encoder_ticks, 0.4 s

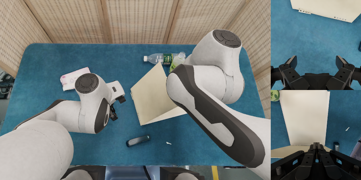R joints 18 -21 -9 -148 7 125 32, 390 -155 250, -6 15 -99, -95 -32 1, 1. L joints 3 -11 -26 -163 -21 155 12, 351 116 120, 4 -8 -100, -87 -49 0, 85. Camera 153 6 883, 36 -1 -93, 3 -100 2
2256,1808,1951,364,2131,3473,2414,1,2088,1918,1751,194,1811,3815,2180,85

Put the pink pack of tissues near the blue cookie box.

2256,1808,1951,364,2131,3473,2414,1,2269,1884,1799,171,1907,3770,2041,85
